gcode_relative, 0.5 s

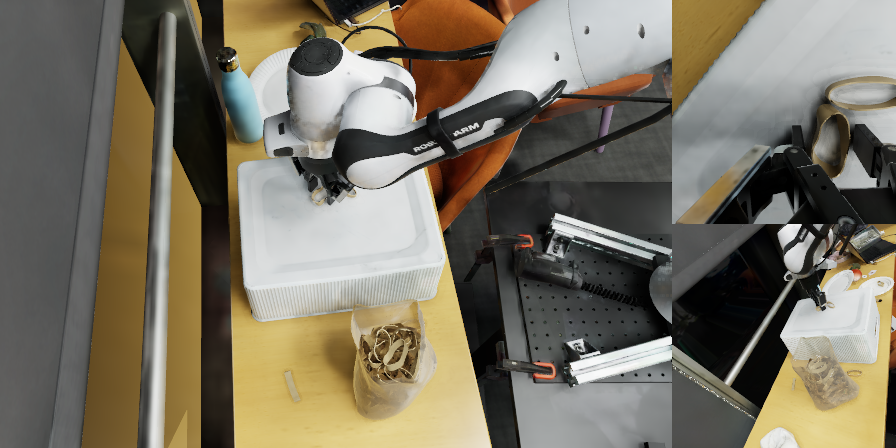R 700 -138 165, -1 0 -100, -81 58 1, 43. Camera 656 355 1009, 2 -45 -89, -100 -4 0

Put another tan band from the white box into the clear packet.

G91 G1 X0.4 Y0.0 Z-0.7 A0.0 B0.0 C0.0 S0.1
